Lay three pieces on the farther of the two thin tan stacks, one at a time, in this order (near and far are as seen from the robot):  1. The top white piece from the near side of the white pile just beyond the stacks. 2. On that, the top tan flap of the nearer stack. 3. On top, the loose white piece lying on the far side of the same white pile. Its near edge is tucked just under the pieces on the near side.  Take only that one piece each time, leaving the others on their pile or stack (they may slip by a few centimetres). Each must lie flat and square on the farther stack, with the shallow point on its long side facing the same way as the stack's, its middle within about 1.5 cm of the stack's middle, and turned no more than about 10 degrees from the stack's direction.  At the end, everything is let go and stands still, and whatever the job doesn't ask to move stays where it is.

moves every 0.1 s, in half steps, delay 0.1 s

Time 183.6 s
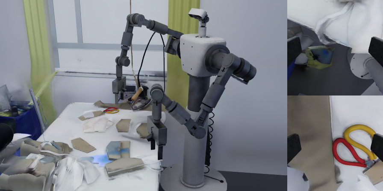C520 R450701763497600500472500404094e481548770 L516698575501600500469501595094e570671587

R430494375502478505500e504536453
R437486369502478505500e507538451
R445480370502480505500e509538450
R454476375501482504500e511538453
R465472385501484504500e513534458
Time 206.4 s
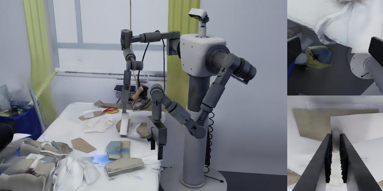C520 R467693699490599499496499400008e467593774 L516698575501600500469501595094e570671587

R499518521
R499518521502500501493
R501518522
R501514515
R500514517
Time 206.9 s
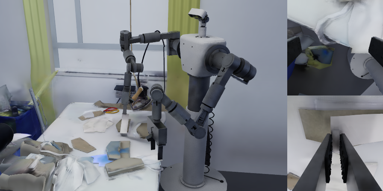C520 R467697705490599500496499400008e466595778 L516698575501600500469501595094e570671587

R501516522
R501518522e496498511
R499518521e497498509
R501518522
R501516520
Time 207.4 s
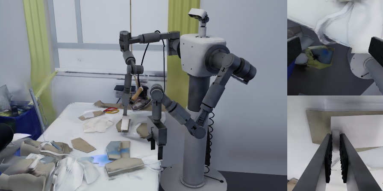C520 R467702711490599500496499400008e465596783 L516698575501600500469501595094e570671587

R499518521
R500514517
R500514517
R500516519
R501518522
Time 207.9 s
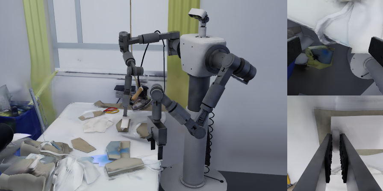C520 R467706715489599500496499400008e464598786 L516698575501600500469501595094e570671587

R500516519
R500514517
R501514515
R501512515
R500510513
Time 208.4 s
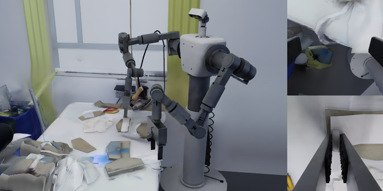C520 R467710720489599500496499400008e463600790 L516698575501600500469501595094e570671587

R500510513
R500510511
R501506504500500500525
R500500500500500500525
R500500500500500500511
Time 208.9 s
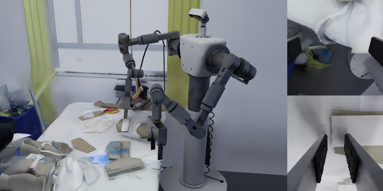C520 R467712722489599500495499400033e463601792 L516698575501600500469501595094e570671587

hold
hold
hold
R500488500
R500476500
R500472500
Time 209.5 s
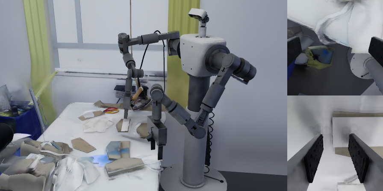C520 R468711722490599500496499400033e463600792 L516698575501600500469501595094e570671587

R498472499
R498482499
R500492500e499486496
Re500490494
hold
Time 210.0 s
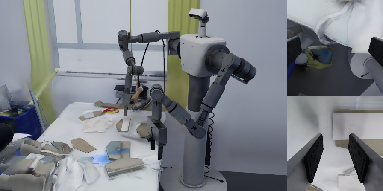C520 R467707723490599500495500400033e462596792 L516698575501600500469501595094e570671587

hold
hold
R500506500500500511500
R499512497503498522500
R499516496502496518500
R501520498501496509500
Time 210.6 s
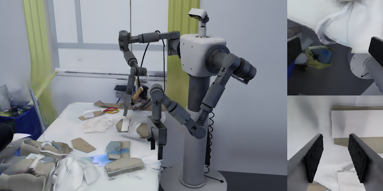C520 R467708722480598500496499400033e463596789 L516698575501600500469501595094e570671587

R502520501500498506500
R502516501500500506500
R501514498
R500512500
R500512500
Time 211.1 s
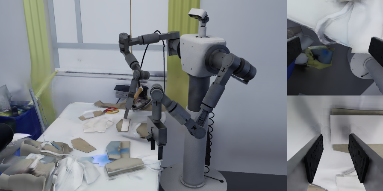C520 R467712722475597500497499400033e463600787 L516698575501600500469501595094e570671587

R500508500
R500502500499498502468
R500500500499500502468
R500500500500500500488
R500500500500500500493
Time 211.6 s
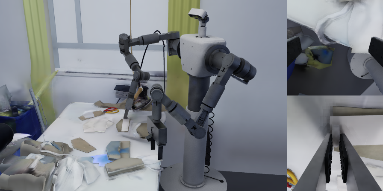C520 R467713722474597500496499400008e464600787 L516698575501600500469501595094e570671587

R500500500500500500493
R500500500500500500493
R500488500
R500476500
R500472500
R500476500
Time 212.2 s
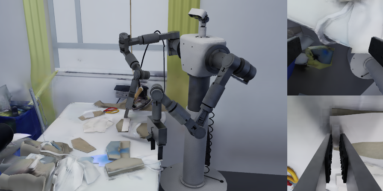C520 R468710722475597500497499400008e463599787 L516698575501600500469501595094e570671587

R498488499
hold
hold
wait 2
R500512500
R500524500
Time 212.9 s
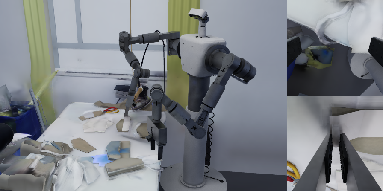C520 R467709722474597500497499400008e463597787 L516698575501600500469501595094e570671587

R502526501
R502514501500500500517
R500504500500500500517
R500500500500500500506
hold
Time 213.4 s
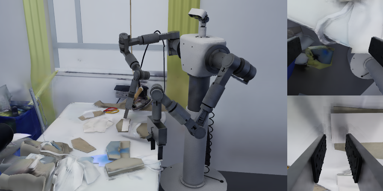C520 R467712722474597500497500400025e464600787 L516698575501600500469501595094e570671587

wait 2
R509500499
R518500498
R520500499
R517500500
R515500501
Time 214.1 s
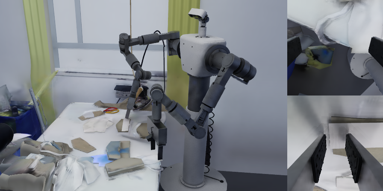C520 R470712722474597500497499400025e464600786 L516698575501600500469501595094e570671587

R508504501
R502510501
R500508500
R500504500500500500476
R500500500500500500476
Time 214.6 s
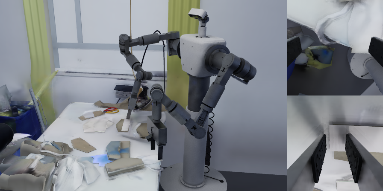C520 R472713722474597500497499400008e464601785 L516698575501600500469501595094e570671587

R502500501500500500493
R502500501500500500493
R500500500500500500493
R500488500
R500476500
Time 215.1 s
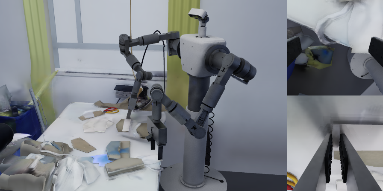C520 R472713722474597500497499400008e464601785 L516698575501600500469501595094e570671587

R500472500
R500476500
R498488499
Re502488494
Re502490494
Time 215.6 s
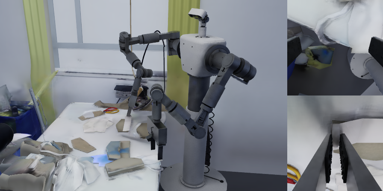C520 R472709722474597500497499400008e464597785 L516698575501600500469501595094e570671587

hold
hold
hold
R502508501
R500516500
R500518500
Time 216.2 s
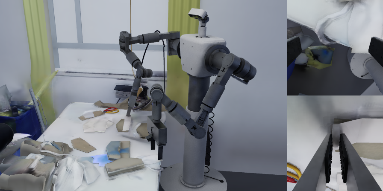C520 R472709722474597500497500400008e464596785 L516698575501600500469501595094e570671587

R502516501
R500514500
R500508500
R501502498500500500525
R501500498500500500525
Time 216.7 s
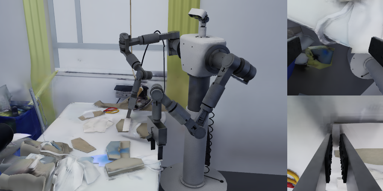C520 R472712722474597501497500400015e464599785 L516698575501600500469501595094e570671587

R500500500500500500511
hold
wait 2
R500488500
R500476500
R500484500
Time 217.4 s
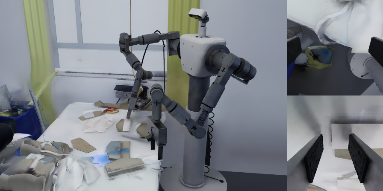C520 R472711722474597500497499400033e464599784 L516698575501600500469501595094e570671587

R502496501
R504498499
R504498499
R504498499
R504498499
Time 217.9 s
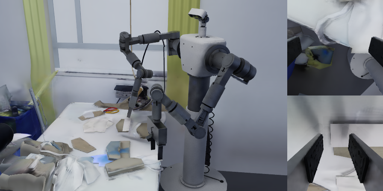C520 R473710722475597500497499400033e464597784 L516698575501600500469501595094e570671587

R504498501
R504498501
R504498499
R504498499
R504498499
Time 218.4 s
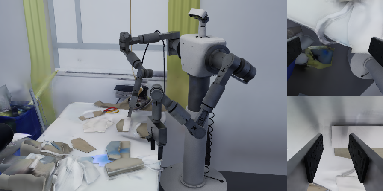C520 R474709722475597500497499400033e464597784 L516698575501600500469501595094e570671587

hold
R503498499
R504498499e503490492
Re502490494
hold
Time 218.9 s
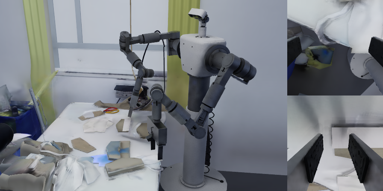C520 R475709722474597500497500400033e464596783 L516698575501600500469501595094e570671587

hold
hold
R499508502
R499516502
R500514500
R500514500
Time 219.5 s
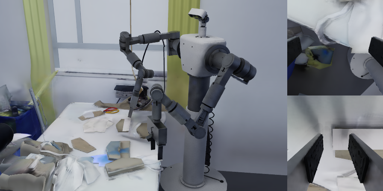C520 R475711722474597501497500400033e464597783 L516698575501600500469501595094e570671587

R500514500
R500512500
R500506500500500500468
R500502500500500500468
R500500500500500500488
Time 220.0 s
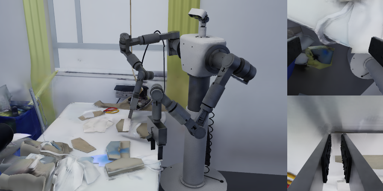C520 R475713722474597501497500400006e464599783 L516698575501600500469501595094e570671587

hold
hold
hold
R500488500
R500476500
R498472499
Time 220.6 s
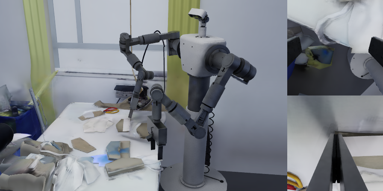C520 R475712722474597500497500400000e464598783 L516698575501600500469501595094e570671587

R500474500
R500488500
hold
hold
hold
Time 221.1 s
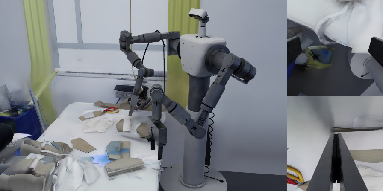C520 R475708722475597500497499400000e464595783 L516698575501600500469501595094e570671587

hold
R489502502500496500532
R478504503500494500532
R476504502500494500516
R482504502
R491510501
R498516499
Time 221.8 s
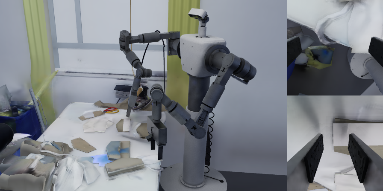C520 R470709722474597499501500400032e464595785 L516698575501600500469501595094e570671587

R500518500
R502516501
R502514501
R500512500
R500508500
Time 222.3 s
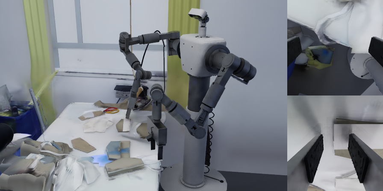C520 R470713723474597499501500400032e464598785 L516698575501600500469501595094e570671587

R500504500500500500468
R500502500500500500468
R500500500500500500488
R500500500500500500493
R500500500500500500493
